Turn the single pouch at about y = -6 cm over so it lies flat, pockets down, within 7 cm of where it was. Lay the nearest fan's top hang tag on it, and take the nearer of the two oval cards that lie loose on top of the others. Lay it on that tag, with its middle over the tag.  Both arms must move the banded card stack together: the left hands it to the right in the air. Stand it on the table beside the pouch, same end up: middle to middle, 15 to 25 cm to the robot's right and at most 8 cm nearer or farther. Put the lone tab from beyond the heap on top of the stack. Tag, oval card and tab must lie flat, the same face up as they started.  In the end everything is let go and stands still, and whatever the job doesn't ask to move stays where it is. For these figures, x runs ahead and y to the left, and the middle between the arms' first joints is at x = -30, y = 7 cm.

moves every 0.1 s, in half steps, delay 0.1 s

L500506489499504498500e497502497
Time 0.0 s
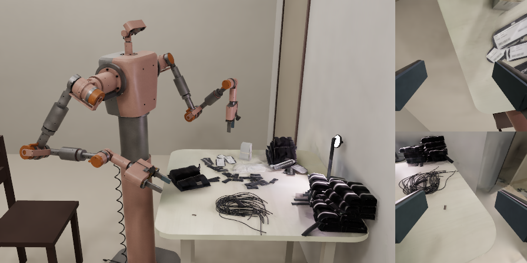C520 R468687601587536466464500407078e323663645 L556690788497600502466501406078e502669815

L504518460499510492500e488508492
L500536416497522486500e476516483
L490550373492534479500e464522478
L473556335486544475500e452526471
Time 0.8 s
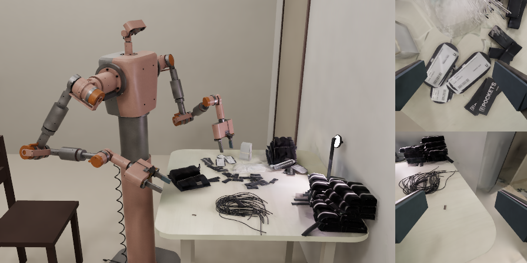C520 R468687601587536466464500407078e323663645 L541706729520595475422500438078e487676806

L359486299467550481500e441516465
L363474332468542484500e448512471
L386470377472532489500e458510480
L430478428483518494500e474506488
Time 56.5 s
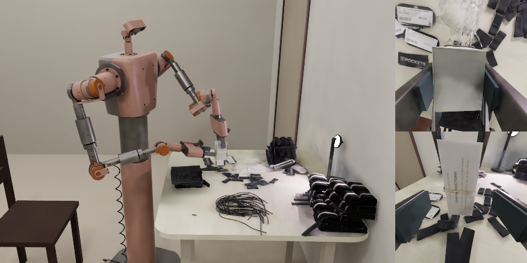C520 R525692707592526531532499405070e384685644 L537686711516599506532500405041e516646781

hold
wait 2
R510504505
R522508507
R527508509499498498500
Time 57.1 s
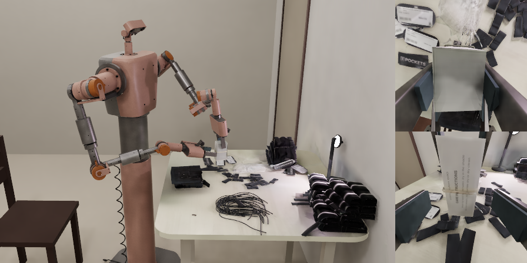C520 R527694708591526531532499405070e387685644 L537686711516599506532500405041e516646781

R520504507
R519506505
R523506508
R525506510
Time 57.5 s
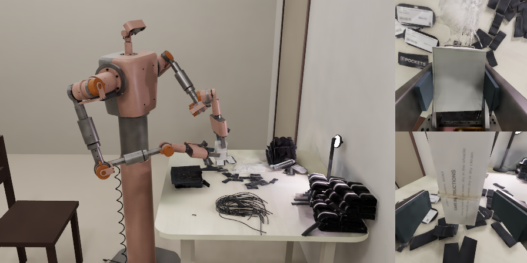C520 R532695709591526532533498406070e391685645 L537686711516599506532500405041e516646781

R517502506
R517504504
R517504506
R517504506
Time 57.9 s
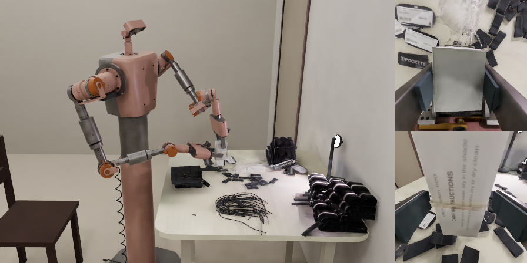C520 R535696710591526532533499406070e395684646 L537686711516599506532500405041e516646781

R517504506
R510502505
R503500501500500500463e509498490
R500500500500500500463e506500489
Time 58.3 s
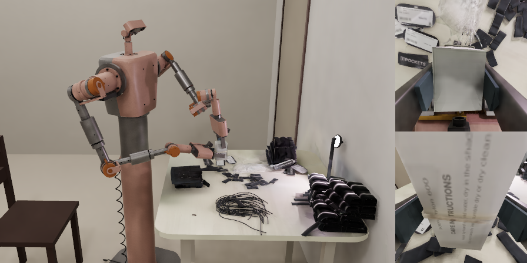C520 R537696711591526532533500406047e397684646 L537686712516599506533500405041e516646781

R500500500497500499482
R500500500500500500492
R500500500500500500492
R500500500500500500492
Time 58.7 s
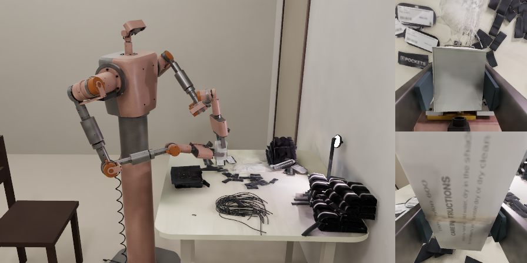C520 R537696711591526532533499406042e397684645 L537686712516598506533500406041e516646781

R499492496 L499494496
R496486495 L496486495
R493476494 L493478494
R493472492 L493474492
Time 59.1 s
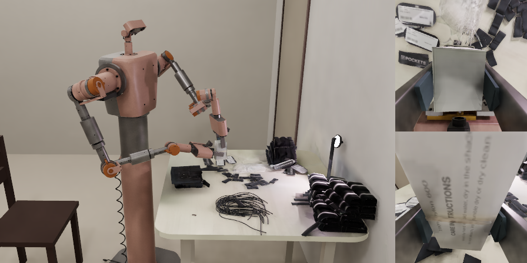C520 R536694710591527531533499406042e397684645 L536684711516598506533500406041e516645780

R495472491 L494474490
R495472491 L494474490e510478488
R496484495 L496484495e510482494
R497494499e505500490 L499494498
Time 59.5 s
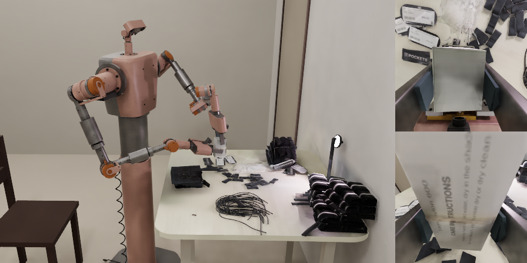C520 R535690709591526531533499406042e397684643 L535680709516598506533500406041e517643778

Re507500491
hold
hold
L500500500500500500523
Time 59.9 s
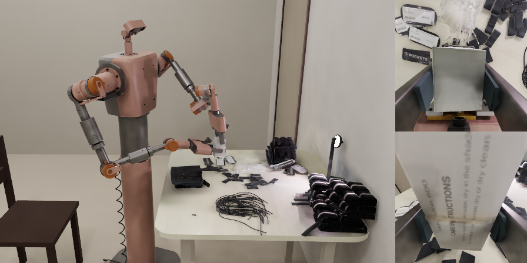C520 R535690709591526531533499405042e397684642 L535680709516599506533500406041e517642778

L500500500500500500523
L500500500500498500510
hold
hold
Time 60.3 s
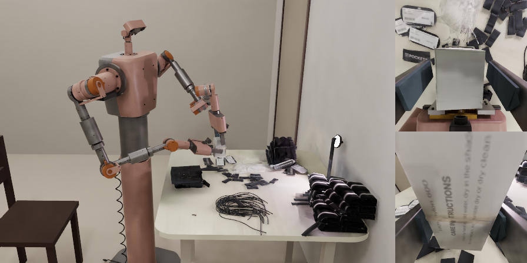C520 R535690708591527531533499405042e397684642 L535679709516598506532500405064e517642777

hold
L500480500
L500460500
L501444497500500500514
L501440497500500500514
L519448505
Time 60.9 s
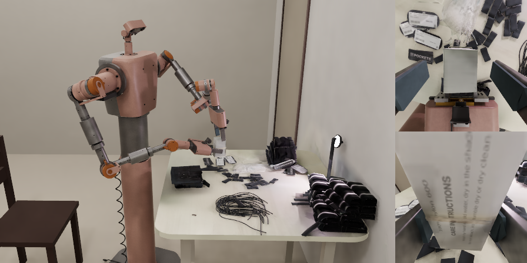C520 R535690708591527531533499405042e397684642 L535670709516598506532501405077e519637776

L537458514e535456514
L530476510e529466515
L514490503
hold
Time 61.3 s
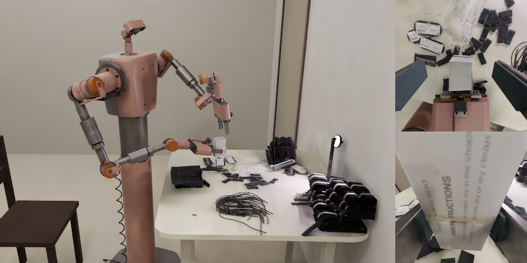C520 R535690708591527531533499405042e397684642 L540664711516598506532500405077e523632777

hold
hold
R502502493499500498490e500500494
R499506470498502494490e493500471
R494512440498502488490e485500437
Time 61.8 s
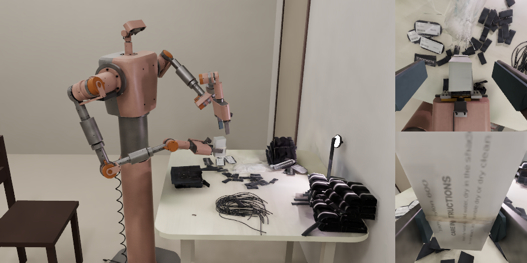C520 R534690705592524531532498405041e395684635 L540664711516598506532500405077e523632777

R484520414496500484490e473496408
R471526397493496481490e464490385
R457528388493492481490e455478367
R439532386494486483490e449464357
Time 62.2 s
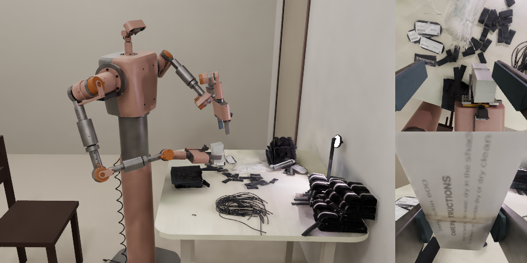C520 R528694685593512534535494407041e388680614 L540664711516598506532500405077e523632777

R421536389491478488490e442450353
R401544392490472495490e434436356
R385550394493470503490e428424369
R374554401493468509490e429416382
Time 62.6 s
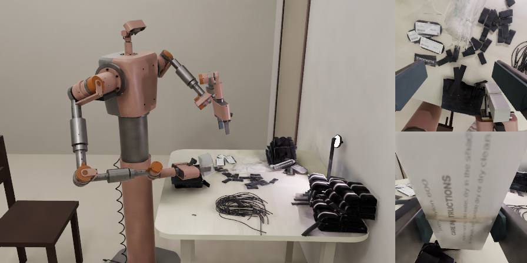C520 R510701667586510549550489414041e378670591 L540664711516598506532500405077e523632777

R372554406496472519490e432414400
R375550415495474521490e437418419
R389540429495480521490e446426437
R414530443496486517490e460442457
